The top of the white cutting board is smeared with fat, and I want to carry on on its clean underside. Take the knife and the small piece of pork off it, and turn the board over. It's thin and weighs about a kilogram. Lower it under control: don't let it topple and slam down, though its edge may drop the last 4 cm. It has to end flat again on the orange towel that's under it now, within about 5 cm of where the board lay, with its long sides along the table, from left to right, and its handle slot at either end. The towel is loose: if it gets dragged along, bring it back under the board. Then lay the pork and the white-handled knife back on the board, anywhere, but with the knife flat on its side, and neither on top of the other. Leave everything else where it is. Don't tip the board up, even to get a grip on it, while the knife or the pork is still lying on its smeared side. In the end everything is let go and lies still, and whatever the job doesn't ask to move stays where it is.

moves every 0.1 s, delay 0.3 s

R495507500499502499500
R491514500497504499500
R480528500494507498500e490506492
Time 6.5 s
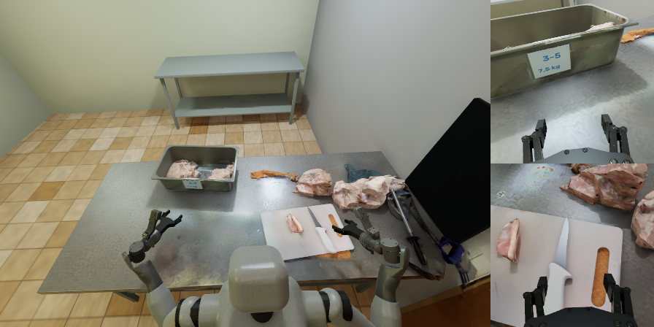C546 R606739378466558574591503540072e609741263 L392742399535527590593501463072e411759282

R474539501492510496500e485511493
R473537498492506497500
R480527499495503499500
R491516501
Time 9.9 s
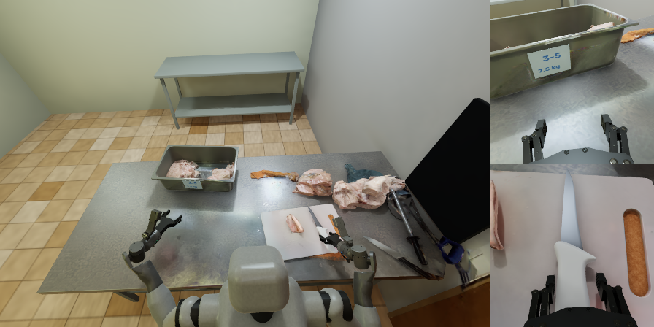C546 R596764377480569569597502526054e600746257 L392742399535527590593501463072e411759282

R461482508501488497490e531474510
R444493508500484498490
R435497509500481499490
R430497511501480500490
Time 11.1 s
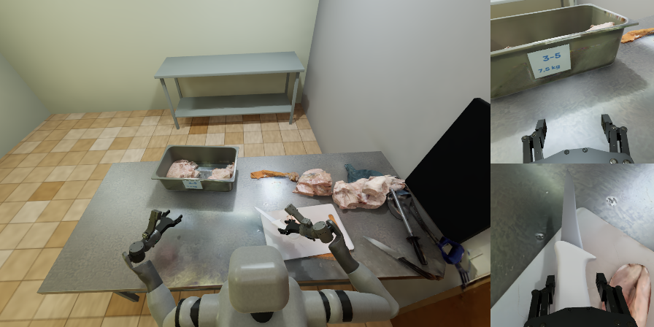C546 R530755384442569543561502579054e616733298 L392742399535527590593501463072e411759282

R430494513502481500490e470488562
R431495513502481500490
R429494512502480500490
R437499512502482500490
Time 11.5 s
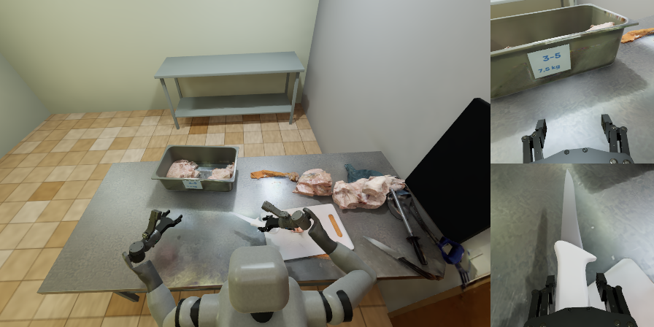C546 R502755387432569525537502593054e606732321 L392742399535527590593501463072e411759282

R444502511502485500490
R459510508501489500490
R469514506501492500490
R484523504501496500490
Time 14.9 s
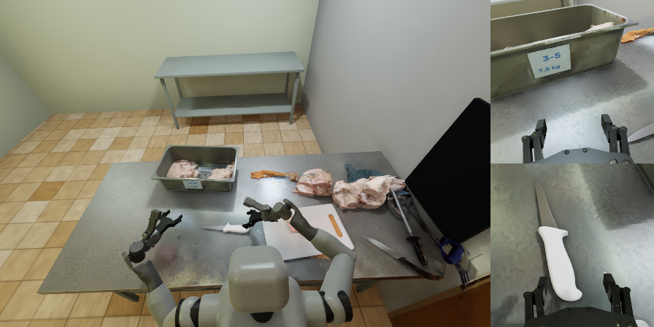C546 R493755394433569528539500592072e598732329 L392742399535527590593501463072e411759282

R568502499499524498500
R568502500499525498500
R567502499499524499500
R567502498499524499500
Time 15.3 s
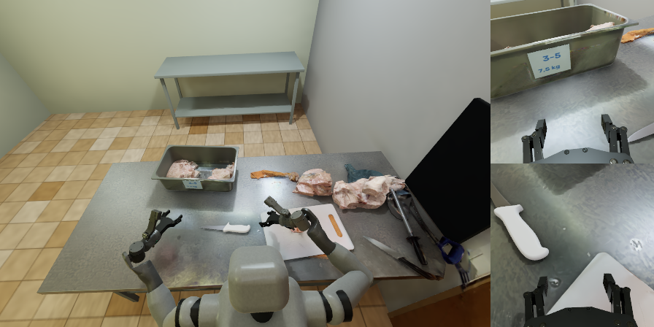C546 R520754395447569548568501573072e609736312 L392742399535527590593501463072e411759282

R567502498499524499500e515492464
R551505498499518499500e517483473
R538508499499513498500
R518510498499506499500
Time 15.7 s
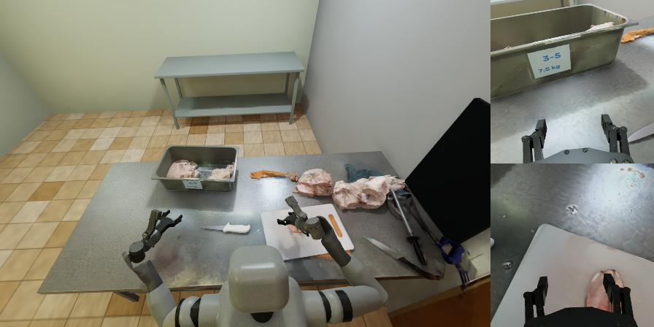C546 R546753396466570563589502545072e616735299 L392742399535527590593501463072e411759282

R506510498e512481495
R501507498e511481498
R503505497
R501502499
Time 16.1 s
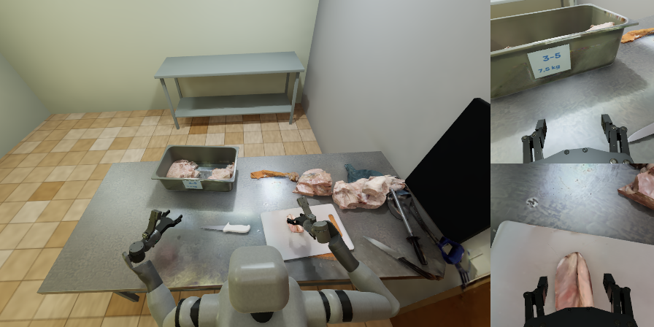C546 R555756397474570567594501535072e620731292 L392742399535527590593501463072e411759282

hold
hold
hold
hold
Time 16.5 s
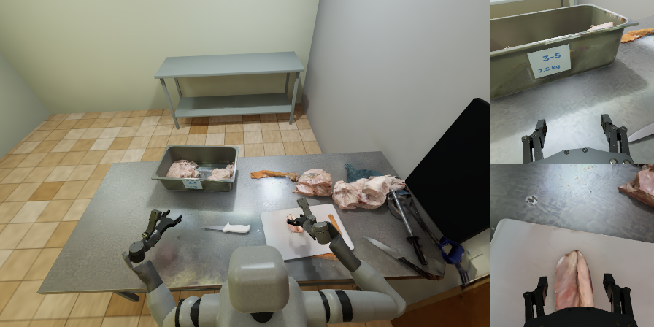C546 R555757396474570566594501535072e622727292 L392742399535527590593501463072e411759282

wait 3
R499505500
R498510500
R497519500499499500500e505490499
R497526500e506489499
R500525500
R499521499500499500500
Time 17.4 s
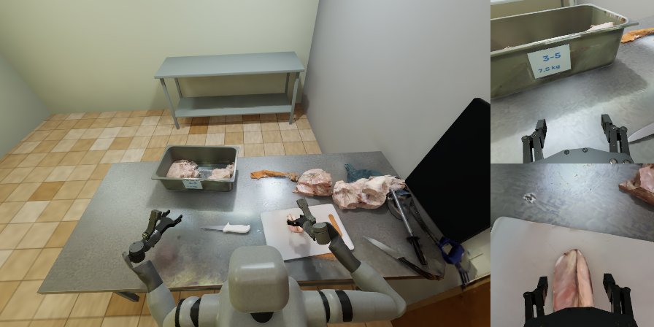C546 R555761397474570566593501536072e622727291 L392742399535527590593501463072e411759282

R498516499
R500513499
R499506500499500500460
R499503500499500500460
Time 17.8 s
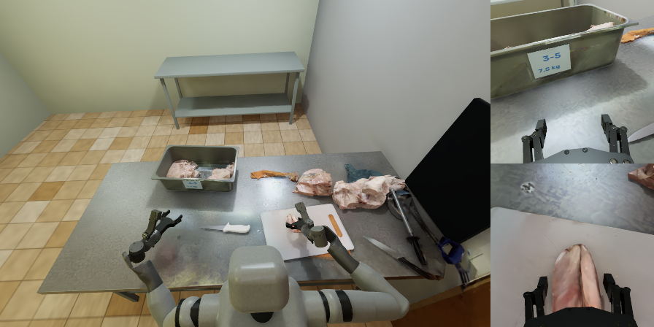C546 R555769397474570566593500537072e623725291 L392742399535527590593501463072e411759282

R499499501500500500460
R500499501500500500460
R500499501500500500460
R500499501501500500460
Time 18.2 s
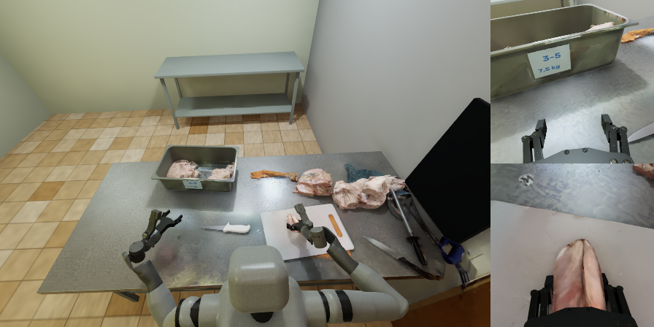C546 R555771396474571565593501537053e623725291 L392742399535527590593501463072e411759282

R500499500501500500460
hold
hold
hold
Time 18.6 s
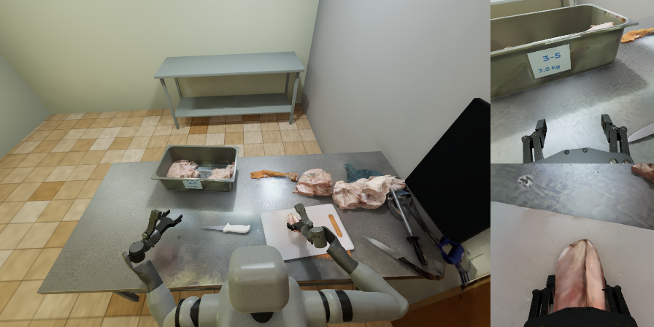C546 R555771397474571566593500537052e623725291 L392742399535527590593501463072e411759282

hold
R500493500
R500487501
R500476505
R499466508
R493471528502498500490
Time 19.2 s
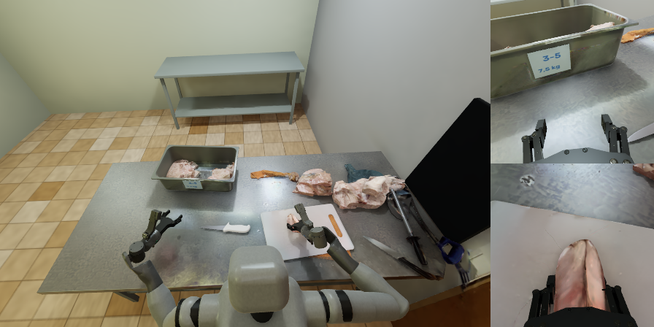C546 R554769396473571565593501537052e623726292 L392742399535527590593501463072e411759282

R488481545502497501490e486510544
R483491559501496501490e479508556
R481495567501495500490
R478497569501495501490
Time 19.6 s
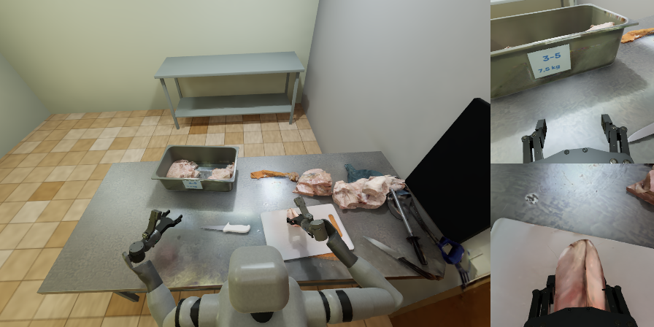C546 R552761405472571564592501539052e619727302 L392742399535527590593501463072e411759282

R479498569501496501490
R481499566500496500490
R481500564500496500490e469474552
R487507548501497499490e476479536
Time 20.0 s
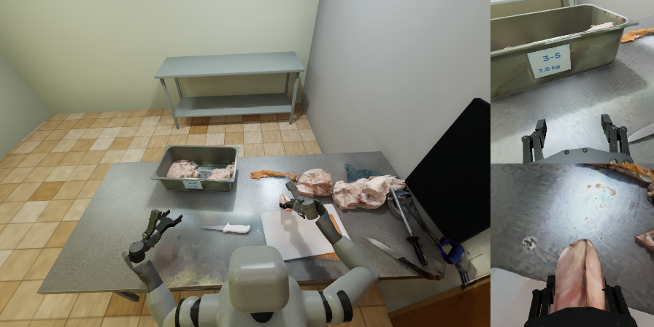C546 R544761431467571562589501546052e608728323 L392742399535527590593501463072e411759282

R494515532
R497525513
R498527504
R499523500
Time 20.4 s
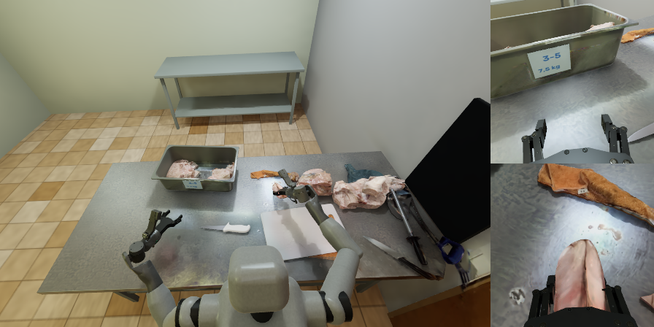C546 R538764450464571561587501550052e598723337 L392742399535527590593501463072e411759282

R499517499
R499508500500499500522
R499503500500499500522
R500501500500500500519
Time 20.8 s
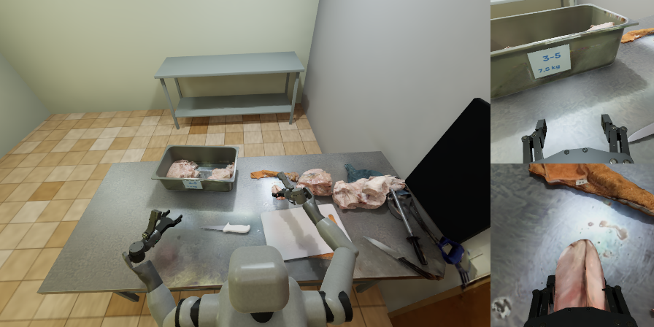C546 R537772451465571561587500550052e596724338 L392742399535527590593501463072e411759282

R500501500500500500505
hold
hold
hold
